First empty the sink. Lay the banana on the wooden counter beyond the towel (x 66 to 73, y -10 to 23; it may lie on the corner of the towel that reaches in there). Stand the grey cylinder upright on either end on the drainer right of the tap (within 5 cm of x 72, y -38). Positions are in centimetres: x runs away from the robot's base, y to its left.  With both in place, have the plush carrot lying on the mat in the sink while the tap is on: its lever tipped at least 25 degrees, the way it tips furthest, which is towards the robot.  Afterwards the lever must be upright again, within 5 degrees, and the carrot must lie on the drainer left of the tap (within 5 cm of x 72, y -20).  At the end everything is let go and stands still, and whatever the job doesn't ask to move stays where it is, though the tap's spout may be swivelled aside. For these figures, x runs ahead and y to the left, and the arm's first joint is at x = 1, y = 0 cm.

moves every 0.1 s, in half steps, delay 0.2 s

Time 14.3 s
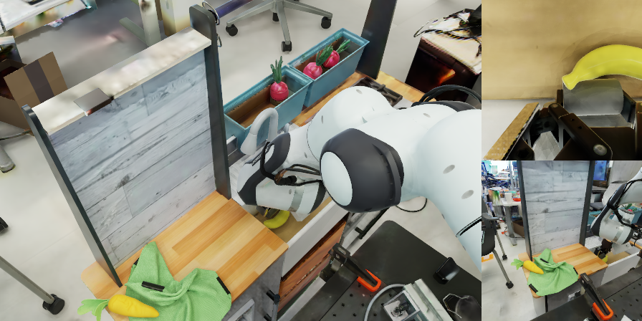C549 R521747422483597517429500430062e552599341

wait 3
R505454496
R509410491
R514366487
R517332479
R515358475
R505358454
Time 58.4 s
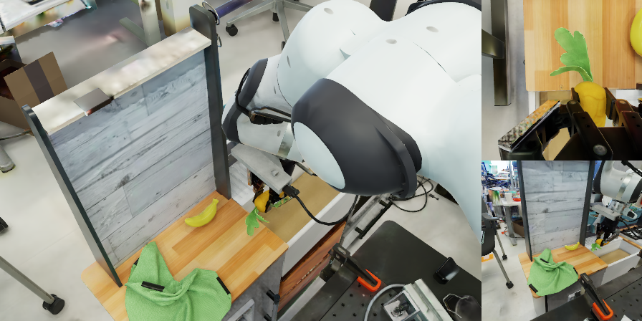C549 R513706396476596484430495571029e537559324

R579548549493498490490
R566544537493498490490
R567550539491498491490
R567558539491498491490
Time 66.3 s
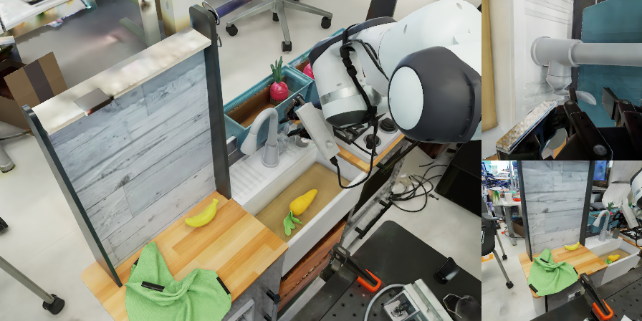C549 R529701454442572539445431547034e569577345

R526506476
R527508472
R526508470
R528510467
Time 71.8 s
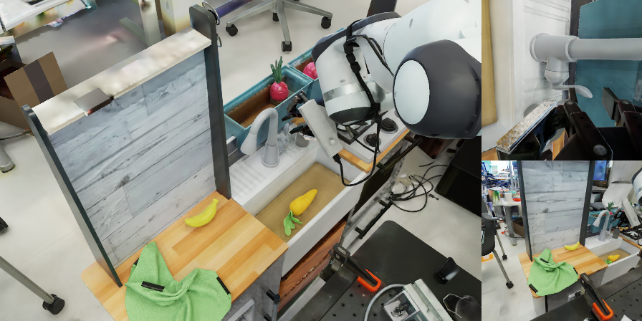C549 R531698454443572539445431547034e570575345

R517508397488510452505
R509526394485510450509
R513534396484512448505
R518536403487514449509
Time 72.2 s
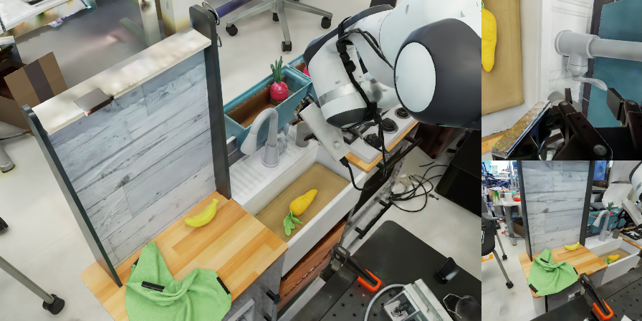C549 R538697445459582539436443553045e565565341

R522536410487514449505
R517544414488514451506
R514556418489514448500
R513546439493512461500
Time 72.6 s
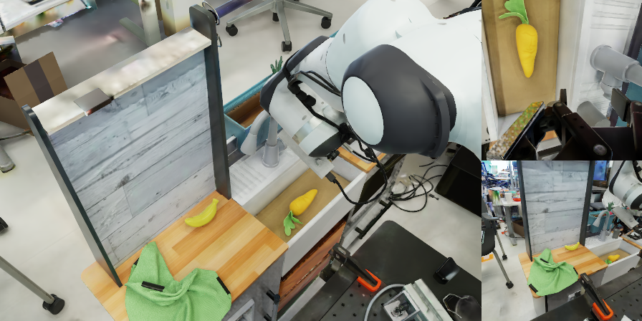C549 R538703433483592534428465560054e549565334

R505558445494510465500
R502564453492510469500
R506566457491510471500
R506550471493506477500
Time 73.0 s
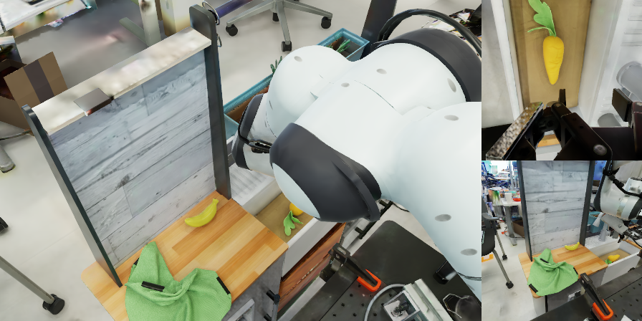C549 R536710424504595531426482565056e531572325

R500546478495504480500
R500542482494504483500
R501540484493506486500
R499536485494504487500
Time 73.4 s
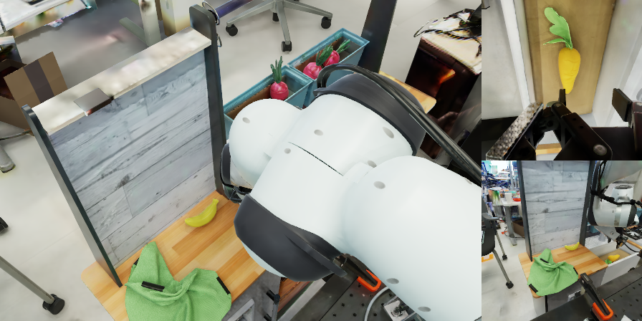C549 R535718419517594529427492568056e521581317

R500532487495504489500
R500528487495502489500
R502526486494502492500
R502524486494502492500
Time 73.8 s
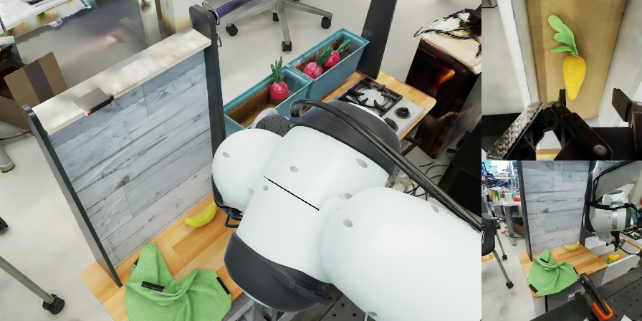C549 R534722417523593527428497569056e517588313

R502524486494504492500
R503520488494504492500
R504514489496502495500
R506510493
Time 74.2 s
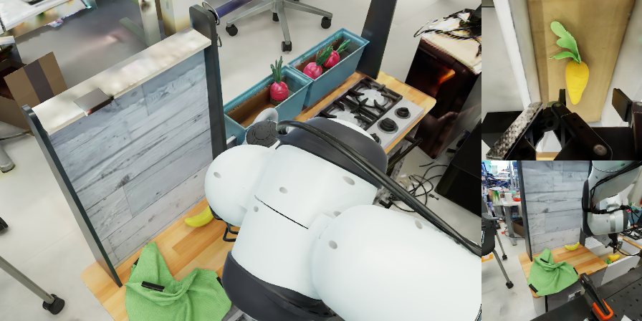C549 R534724416526593527429500570056e516591311

R507508492
R508506494
R508506494
R506504493
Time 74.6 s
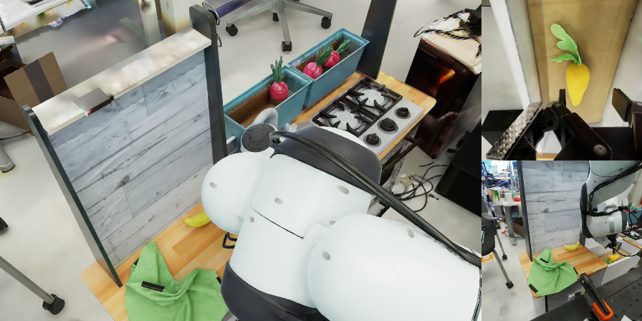C549 R533726416528592526429502570056e515593310

R505504496
R503502496
hold
hold
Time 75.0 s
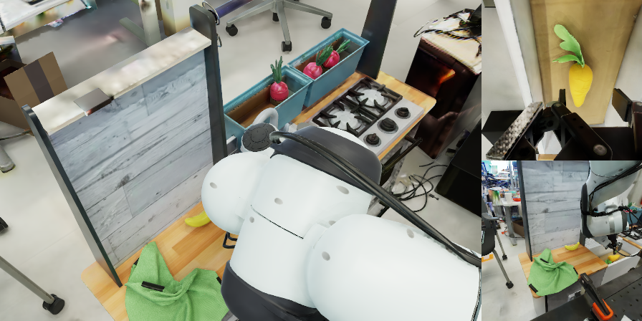C549 R534726415529592525429503571056e515593310

hold
hold
hold
hold
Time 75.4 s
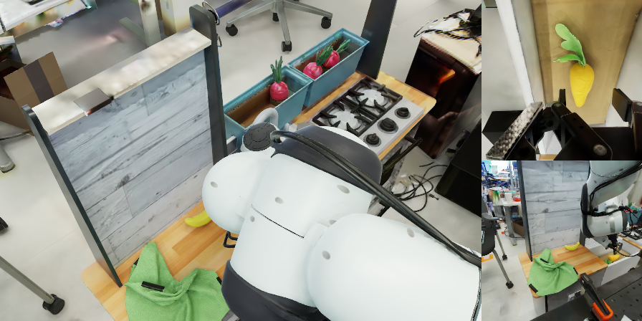C549 R534726415529592525430503571056e515594311

hold
R503526505
R510550511498496501500
R518572518
R525588524500494500500
R524588528502494499500
R522584532504494498500
R511562528506494499500
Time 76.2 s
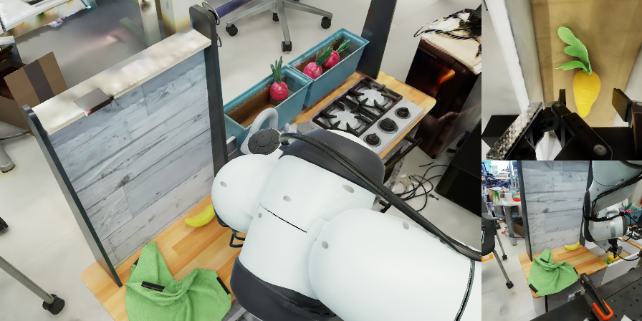C549 R536733415528593523430504571056e518598314

R502544523506496499500e526536523
R495526518507496501500e518518516
R493512512505500502500
R494504510506502504500
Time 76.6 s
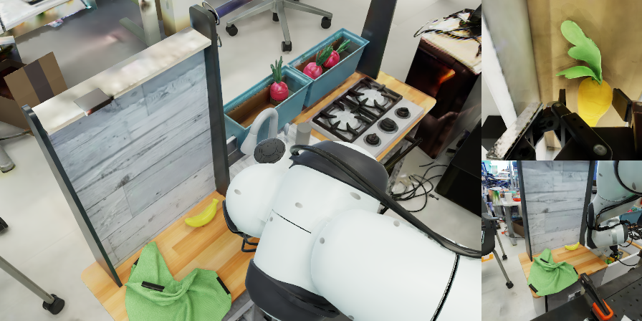C549 R540742418529593522428506569056e522606318

R494502507505502502500
R495504504
R496504502
R498504501503502501460
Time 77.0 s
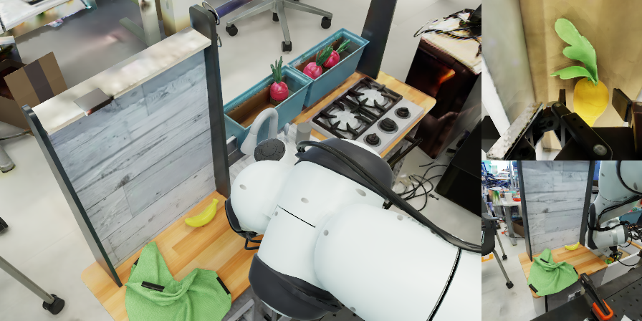C549 R539744419528593523427505569056e523607319

R503502501503500501460
R505502502502500499460
R504502500502500499460
R504500498499500498465
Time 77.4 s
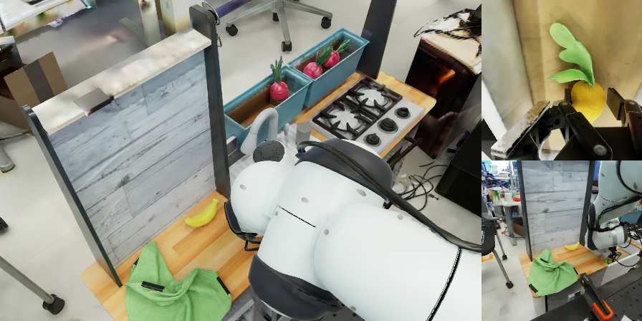C549 R538744419528593525428503569040e523607319

R504500498499500498472
R502500499499500498472
R502500499499500498472
hold
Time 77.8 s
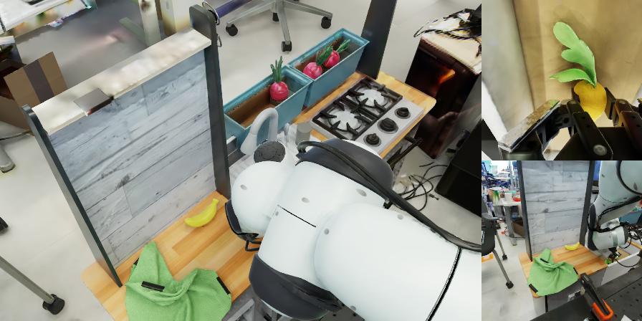C549 R539744419528593525428503569029e523607319

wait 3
R497452493504496498490
R490404485506492499490
R480360476508490498490
R470330461508488498490
R475362457503490501490
R467390449503478505490
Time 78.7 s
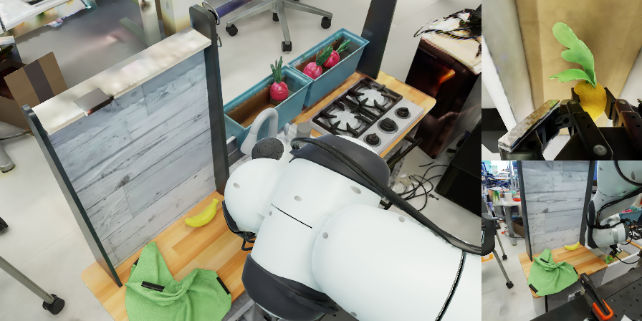C549 R538738421529591529426501568029e521603317

R463416451504468509490
R455438457507456514490
R444450460508452516490
R433454465509448520490
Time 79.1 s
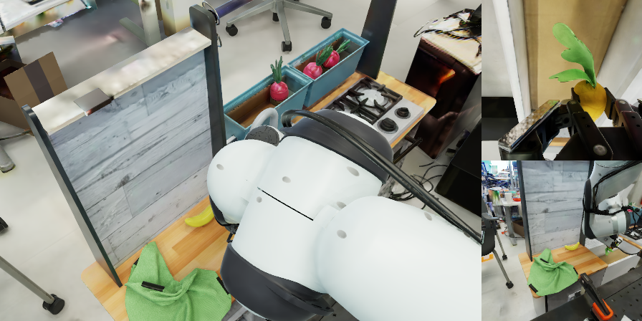C549 R531720419525589538419497559029e517587313

R428452474509448520490
R428450483511446519490
R430448491510444517490
R434460516508448521490
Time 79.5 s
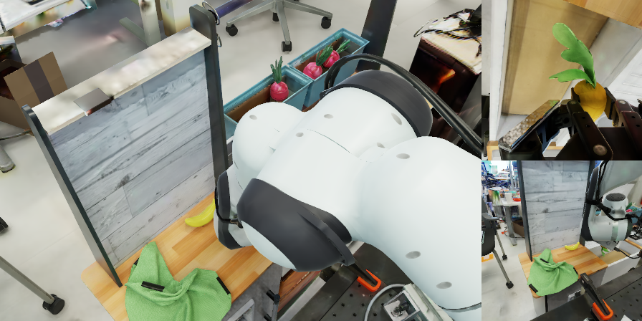C549 R521718414507588547408487538029e525578321

R439472535503454525490
R461478534500466520490
R475490545501476515490
R480502547501484511490
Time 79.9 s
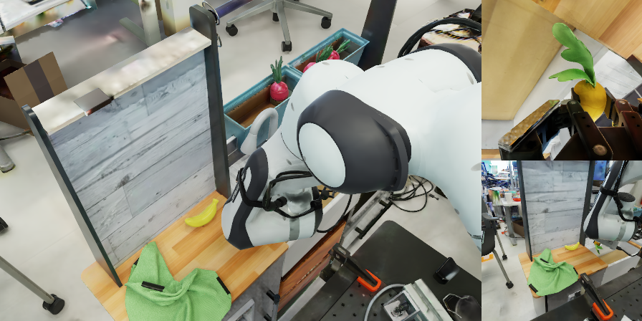C549 R510716416485587547404475514029e542575334

R473516541500486509490
R472526535499488507490
R478526533498490505490
R483522530500490504490
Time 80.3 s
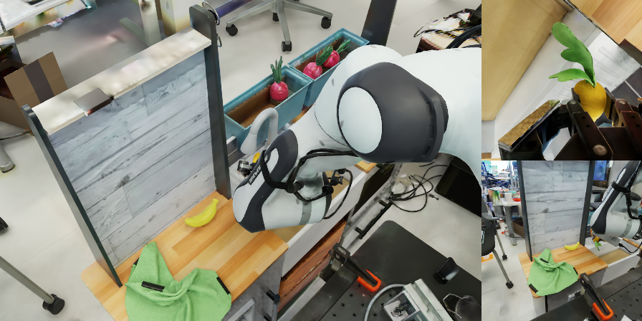C549 R508715422476586546405469508028e553577340

R487516528500492504490
R490514525500492504490
R492510520499492503490
R493512512500494500490
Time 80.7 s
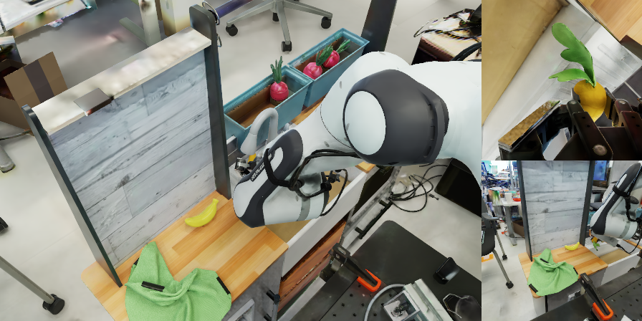C549 R506719426472585544406466506028e556582342

R494514507
R493514503
R494510501500494500490
R494506501500494500490
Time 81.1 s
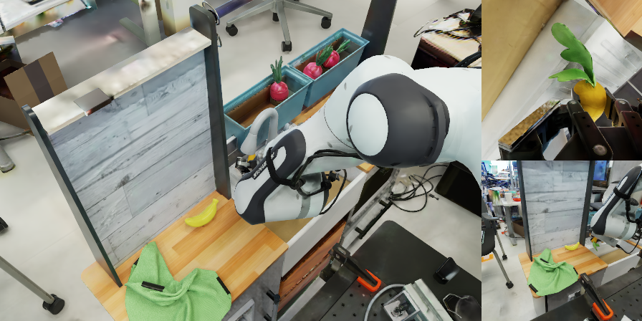C549 R506720428471585544406466506028e557584343

R495502503500494500490
R496500502
hold
hold
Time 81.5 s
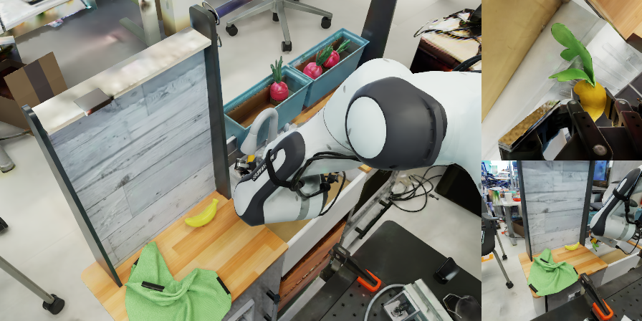C549 R505721428471585544406465505028e557586343

hold
hold
hold
hold
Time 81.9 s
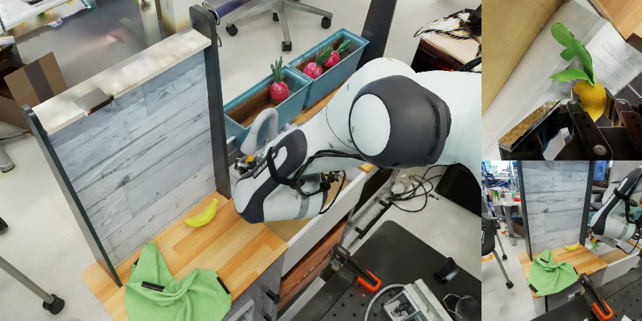C549 R505721428470585543406465503028e558586343

hold
R500500500500500500524
R500500500500500500524
R500500500500500500524
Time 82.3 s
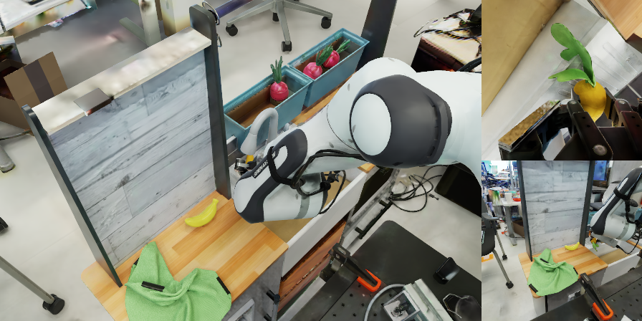C549 R505721428470585543406465503028e559586344

R500500500500500500517
R500500500500500500508
hold
hold
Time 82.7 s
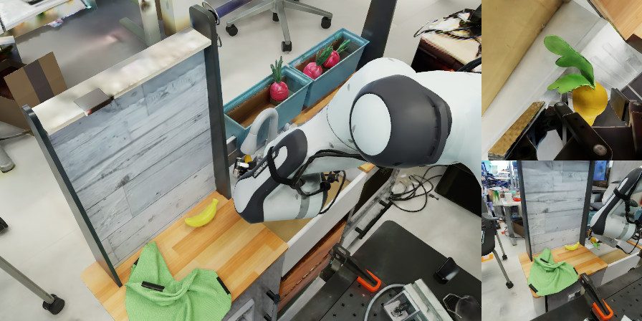C549 R505721428470585543406465503052e559586344

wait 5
R514470478
R526440457
R537416429
R547398407
R558386393492498493514
R567380389485498487514
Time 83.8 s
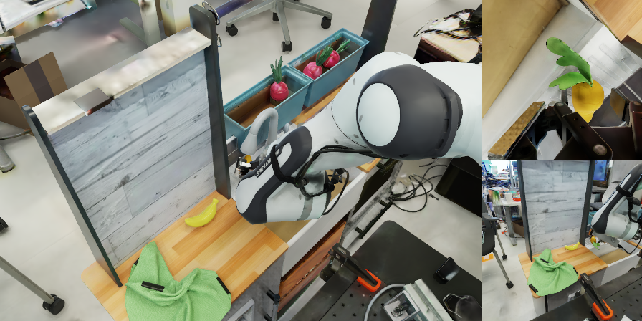C549 R507717425469585544407465503052e560581343

R556402412488498488531
R564400416482498484522
R573400417475498479519
R566422433480500481513
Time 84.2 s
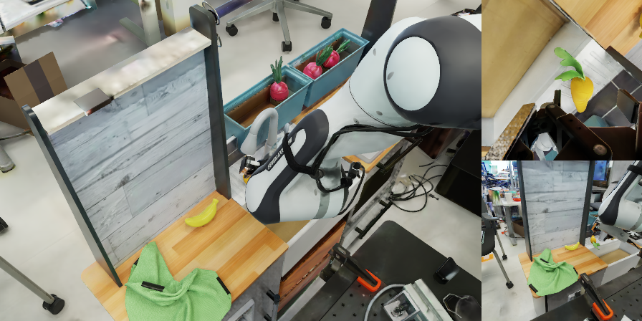C549 R511706416471587541406467503067e563566341

R550438452487502486500
R532458465494502492500
R522478472497504495500
R519488480498504496500
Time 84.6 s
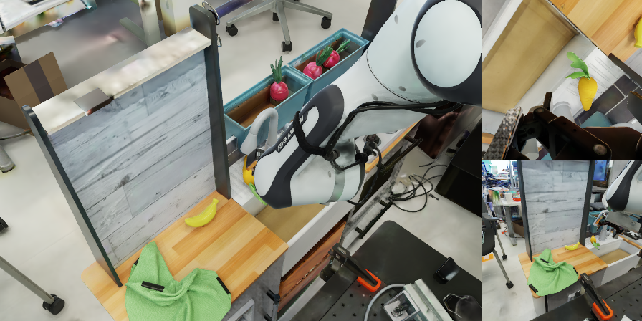C549 R517696408476592532404474503085e564551334

R517490485
R513486490
R506484495
R503486496
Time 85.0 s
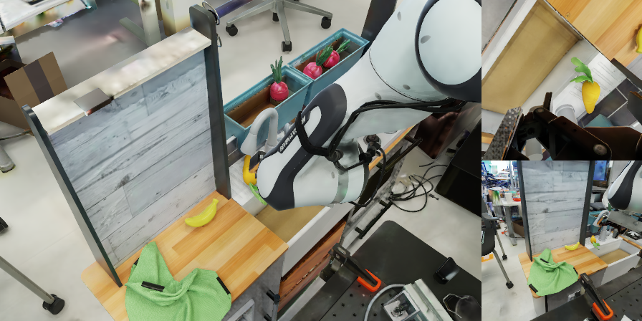C549 R519696406477593530403475504085e564549332

R500492500
hold
R499504503
R499506503
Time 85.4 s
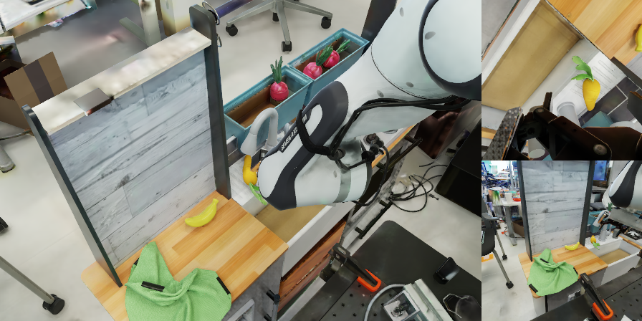C549 R520693405478593531403476504085e564547331

R499506503
R496506502
R496506502
R496506502
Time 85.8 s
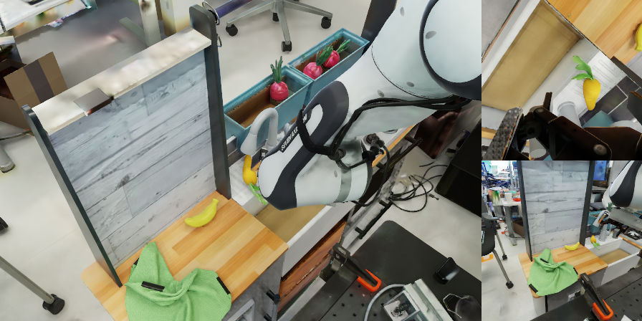C549 R520693405478593531403476505085e564547331

R496506502
R496506502
R497506504
R497504504
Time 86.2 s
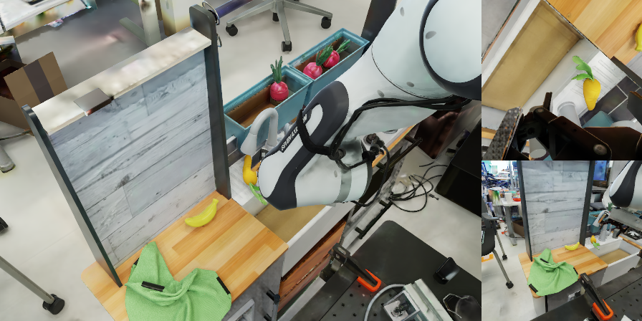C549 R520693405478593531403476505085e564547331

R497502504
R496500506
R496500506
R498500505
